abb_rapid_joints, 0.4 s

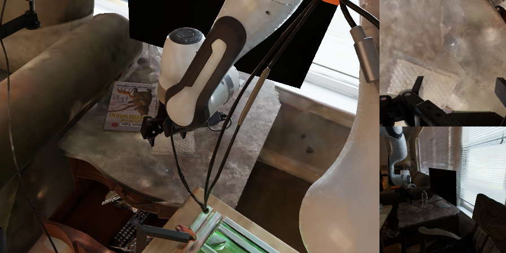R joints 45 45 11 -124 -36 168 29, 474 -238 108, 5 2 -100, 50 87 4, 85. Camera 118 309 875, 32 -60 -73, -82 -56 10
MoveAbsJ [45.0,45.0,11.4,-123.5,-36.4,168.1,29.1], vmax, fine, tool0;
g_MoveTo 84.8;

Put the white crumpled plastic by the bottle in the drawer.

MoveAbsJ [32.9,46.2,18.5,-119.2,-39.4,163.6,6.0], vmax, fine, tool0;
